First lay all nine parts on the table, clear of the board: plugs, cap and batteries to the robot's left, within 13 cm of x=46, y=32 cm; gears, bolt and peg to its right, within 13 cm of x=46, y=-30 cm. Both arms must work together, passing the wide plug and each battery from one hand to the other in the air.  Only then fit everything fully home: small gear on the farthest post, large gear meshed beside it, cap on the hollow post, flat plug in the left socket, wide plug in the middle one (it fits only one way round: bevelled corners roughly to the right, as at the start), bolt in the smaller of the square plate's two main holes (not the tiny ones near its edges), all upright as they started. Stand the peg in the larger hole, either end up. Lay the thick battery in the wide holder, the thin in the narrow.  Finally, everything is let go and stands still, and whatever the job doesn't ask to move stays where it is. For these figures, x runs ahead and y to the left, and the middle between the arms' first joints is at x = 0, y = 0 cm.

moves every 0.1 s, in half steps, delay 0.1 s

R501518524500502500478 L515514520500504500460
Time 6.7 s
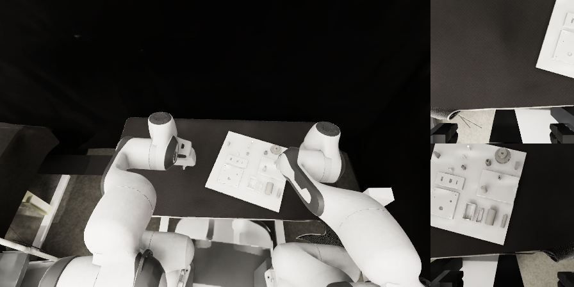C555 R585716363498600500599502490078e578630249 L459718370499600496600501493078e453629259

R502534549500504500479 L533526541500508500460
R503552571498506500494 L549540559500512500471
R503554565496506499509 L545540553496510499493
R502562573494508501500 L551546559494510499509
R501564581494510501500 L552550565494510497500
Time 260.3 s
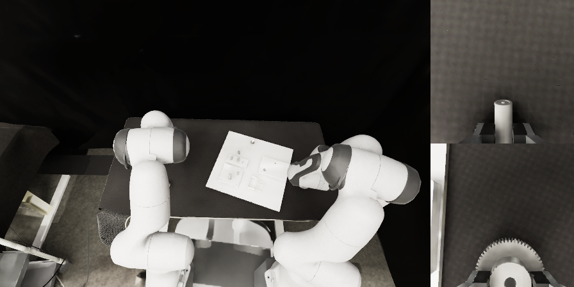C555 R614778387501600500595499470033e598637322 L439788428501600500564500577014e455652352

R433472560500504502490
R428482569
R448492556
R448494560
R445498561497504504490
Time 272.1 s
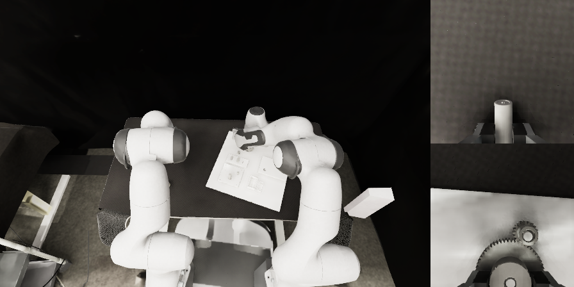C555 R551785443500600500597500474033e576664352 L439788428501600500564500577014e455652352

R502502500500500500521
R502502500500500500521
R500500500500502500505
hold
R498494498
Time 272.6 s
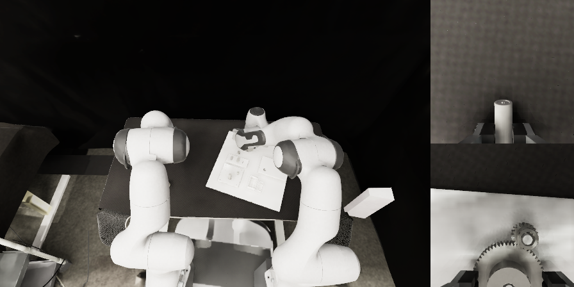C555 R552786443500600499596500474053e576664352 L439788428501600500564500577014e455652352

R498494498
R499494496 L500476500
R499494496 L500454498
R499480496 L524440489500508500490
R499464496 L549426478498516502490
R501450496 L573414465498522502490
R501452494 L570420463498518502490
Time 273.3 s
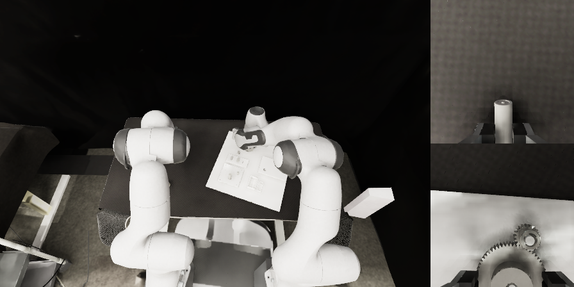C555 R551784444499600501597501474053e576664352 L442785428499600500569501573014e457650350

R515448482 L577426452498518502490
R526446471 L578436444498520502490
R536444460 L583442439497522504490
R534452456 L570448445498518502490
R548456444 L572448445497518504490
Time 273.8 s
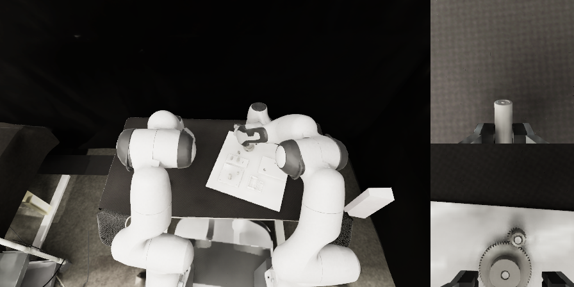C555 R554777444500600502596500473053e578659349 L457780423497600500578502563014e462645345

R559462433496502501500 L574448445499520504490
R573464423 L580448444499524504490
R562470432 L567450449500520502490
R562470430 L572450447500520502490
R562470430 L574452445500520502490
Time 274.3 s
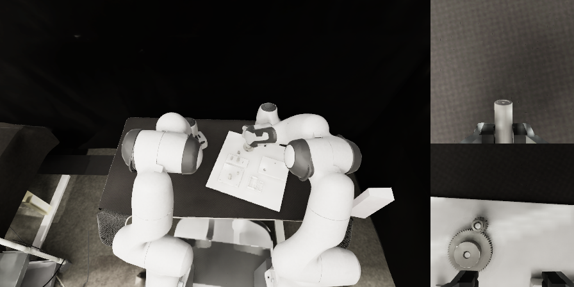C555 R566773437501600499596498472053e582652343 L471777418495600499585505552014e467642340

R567470424 L582452442499522504490
R555474433499502504500 L569456449498518502490
R558472431 L572456447498520502490
R560472431501504504500 L574458445498522502490
R566472428501504506500 L578456442497524504490
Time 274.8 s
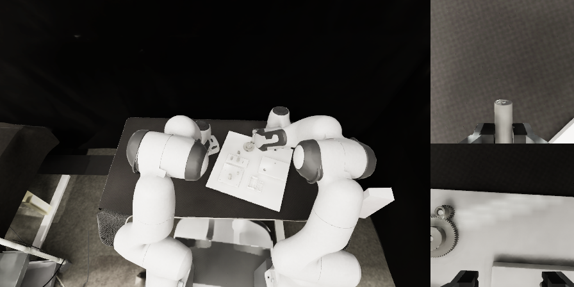C555 R578770428502600499596498471053e586646337 L485776413492600500592507540014e472640336

R555474435501504504500 L566458446497518504490
R559474433 L570458447497518504490
R562474432 L572458445497520504490
R566474428 L578458444497522504490
R557476437 L563460448497518504490
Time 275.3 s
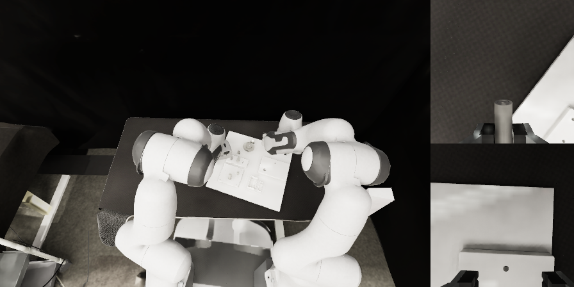C555 R590768420501600498596498471053e590641331 L500774407490599501596509527014e476639333

R561474434503504504500 L565460448497520504490
R564474432503504504500 L567460449497522504490
R570474429503504504500 L576462448497524506490
R559476435 L562462456499518506490
R561474436 L568462459499518506490
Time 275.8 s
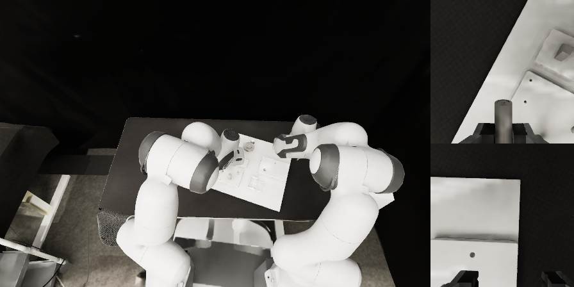C555 R602766411500600498595499469053e593637325 L514774400488599501598512513014e480638330

R561474434 L570464459499520506490
R568474428502504502500 L578464458497524506490
R557476437 L565468464497520506490
R559476435 L569472465499520506490
R561474436 L571476465499520506490
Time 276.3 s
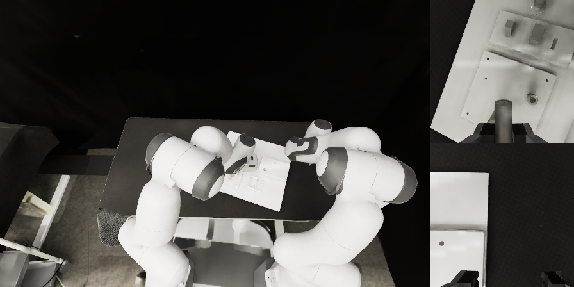C555 R614764403500600498595499469053e595634319 L528772393487599503599513500014e484639328

R566472430504504503500 L580482462499522506490
R555474437504504501500 L567486469499518506490
R557474435504504501500 L571492469499520508490
R557472435504504503500 L575496470499522508490
R564470432504504503500 L583496467499524508490
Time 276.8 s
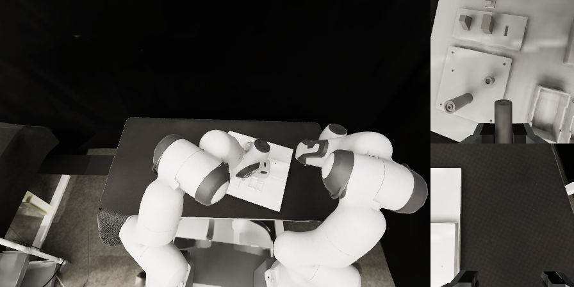C555 R626761395501600498595499468053e596632314 L541772388485599505598515487014e488640326

R555474439504504503500 L570496471499520508490
R553468438 L570504473499520508490
R546464442 L564508476499520508490
R540462445 L559512478499518508490
R535462446 L553510481499518508490
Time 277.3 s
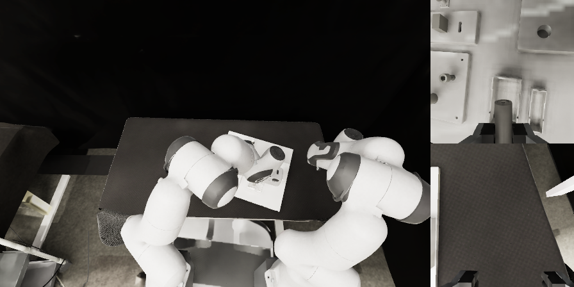C555 R638758388501600499594498467053e597630310 L554775382484598506595518474014e494644327

R527464451 L545506484499516506490
R512472459 L530498490499510506490
R500480468 L517498494499508504490
R491486475501504504500 L508500497499506504490
R489488476501504504500 L504500499499504504490
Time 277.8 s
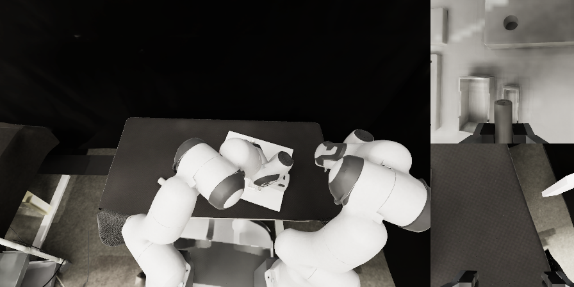C555 R642754384502600499594498467053e596629306 L560779380482598507593519469014e498648328

R489490478501504504500 L504502499
R491488479501504504500 L504502499
R492488481 L506504499
R494490485 L506502499502506502490
R495492491 L506496499
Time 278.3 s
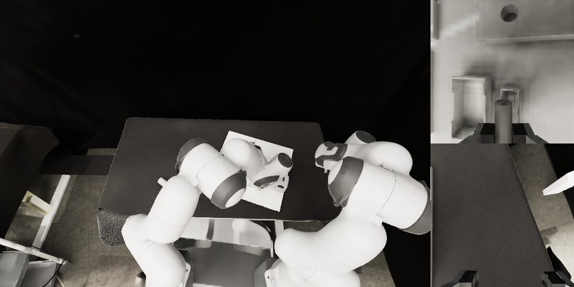C555 R642753382500600499594500465053e595628305 L559782380481598506593520468014e500649329

R496498499 L508490499
R497502504 L508486501
R499504506 L506484499
R501506506 L506484499
R501506504 L506484499
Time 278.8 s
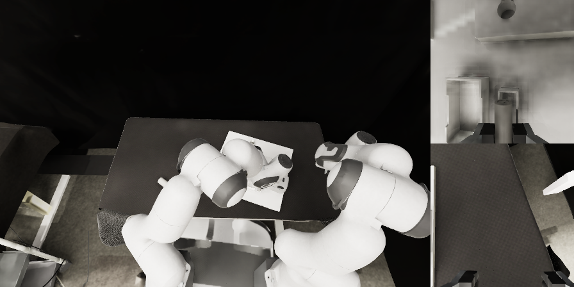C555 R641752381500600500594500465053e594627303 L560783380481598506592520468014e500650330

R503506504 L504484501
R503506504 L500486500
R503506504 L496488499
R503506504 L494488499
R501506504 L494490499
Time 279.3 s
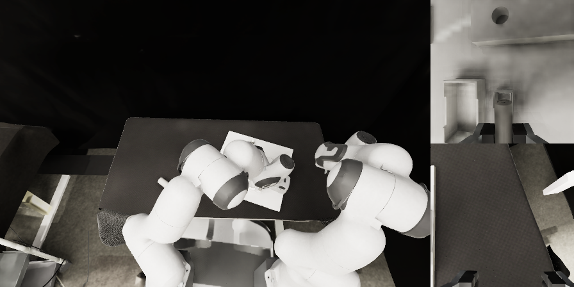C555 R641752381500600500594500465053e594627303 L561783380481598508592520467014e501650329

R501506504 L494490497
R501506504 L494492497
R503504504 L493496495
R503502506 L493498493
R503500506 L495500493
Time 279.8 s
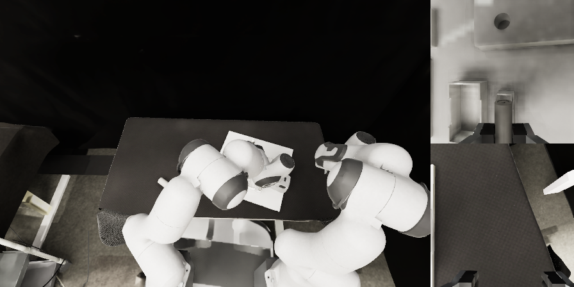C555 R641753381500600499594500465053e594628304 L561781381481598508592521466014e501650328

R503500504 L497500496
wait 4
L500502500
L502504500
L502506502
L502508502
L501510504
L503512506
L503514506
L503516506
L503520506
L503522506
L503522506
L505522509
L505522511
L507522511
L506522513
L506522513
L508522513
L509522511
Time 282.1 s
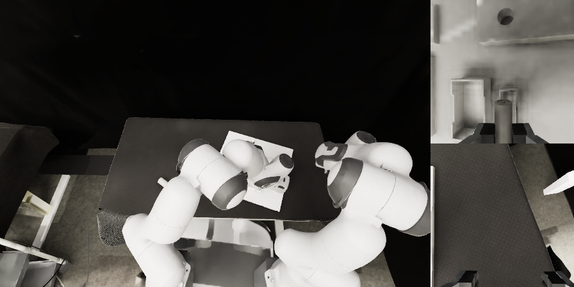C555 R641753382500600499594500465053e594628304 L560781380480598508592521466014e501650329

L509522511
L509522511
L509522511
L509520511
L511516512
L509510509
L507506505
L504502501
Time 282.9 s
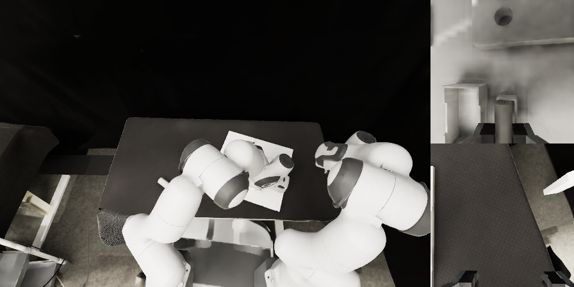C555 R641753382500600499594500465053e594628304 L561784382480598507592521466014e502651330

hold
L502496500
L502494500
L502494500
L502494500500498498514
L502494500500498498508
L502494500500498498508
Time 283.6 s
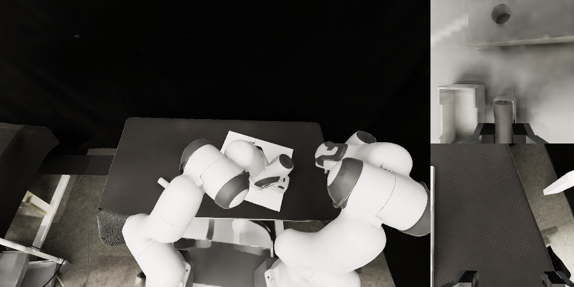C555 R641753382500600499594500465053e594628304 L561785382481598507592520466021e502652330

L496496499
L495498495
L493500493
L495500491
L495500491
L495478491
L495454491500502502500
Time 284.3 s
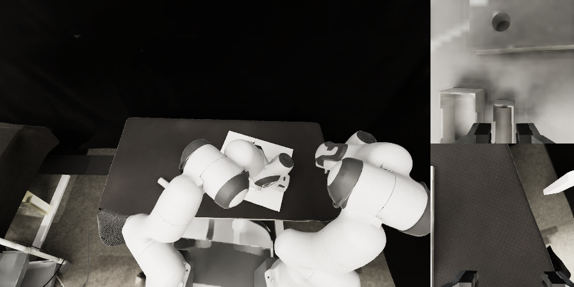C555 R641753382500600499594500465053e594628304 L561784382482598507592520467021e501651330

L467436493500492502500
L436422495500484500500
L406432495500476498500
L386446495501472496500
L380462494503468496500
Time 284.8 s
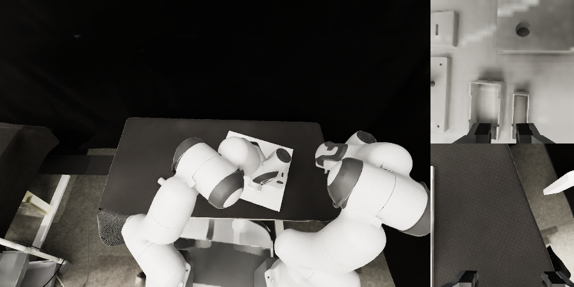C555 R641753382500600499594500465053e594628304 L553776383482598505595519475021e496645327

L413476490503476496500
L419482489504476497500
L421484489505474495500
L410484492505470495500
L428484494505476495500
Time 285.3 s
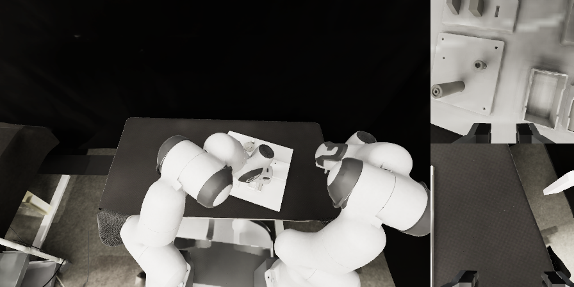C555 R641753382500600499594500465053e594628304 L537774383483598503598518490021e488639325

L422480496505476495500
L418480495505474493500
L408480494505470493500
L426482492505476495500
L424482492505476495500
